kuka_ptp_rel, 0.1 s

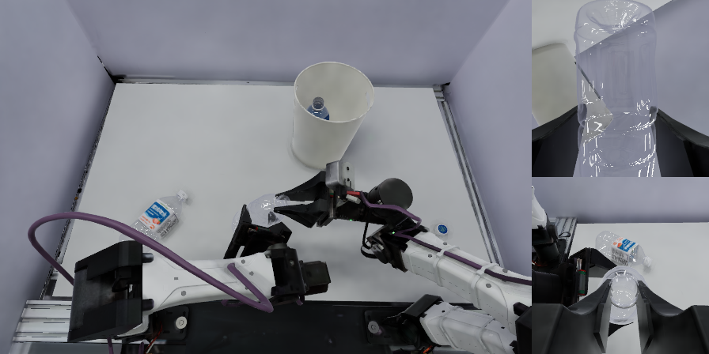R joints 35 73 30 51 -50 4, 208 0 246, 8 99 10, 100 -9 5, 24. L joints -79 101 70 -71 -54 110, 212 49 159, 77 28 -57, 3 88 47, 61. Camera -27 29 799, 47 0 -88, 2 -100 1

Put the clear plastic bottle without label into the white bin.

R: PTP_REL {A1 -0.01, A2 -0.08, A3 -0.10, A4 0.04, A5 0.00, A6 0.02}
R: GRIP(0.0)
L: GRIP(21.2)
